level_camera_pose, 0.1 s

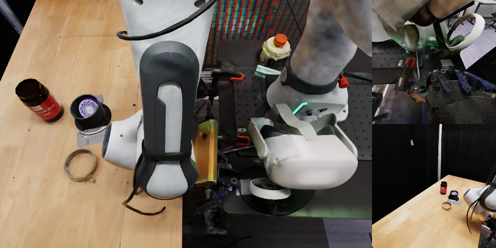R 122 617 156, 80 59 -6, -8 0 -100, 33. Camera 621, 0 89 46, 100 0 0
R531654289580559494492500400033

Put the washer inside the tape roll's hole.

R531657289581559495493501400033
